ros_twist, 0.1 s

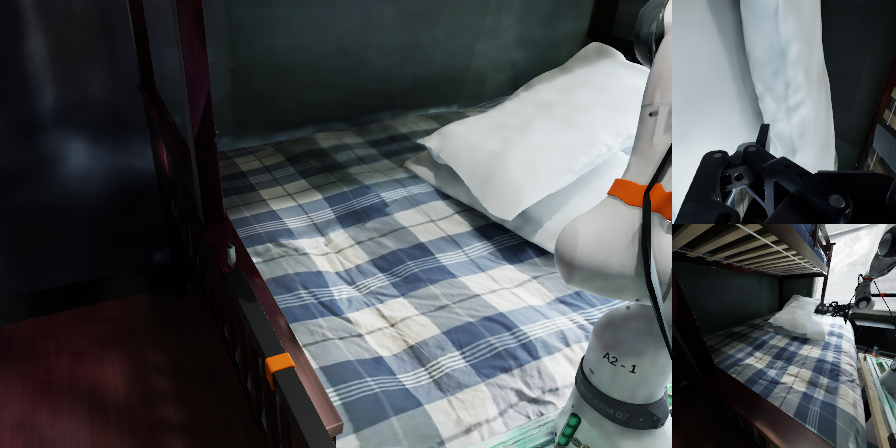R 419 -527 336, 98 -1 -20, 20 17 96, 88. Camera -380 644 856, 78 -37 -50, -43 -90 0

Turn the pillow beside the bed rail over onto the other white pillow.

twist: {linear: {x: 0.000, y: 0.000, z: 0.000}, angular: {x: 0.00, y: 0.00, z: 0.00}}
gripper: {position: 0.088}
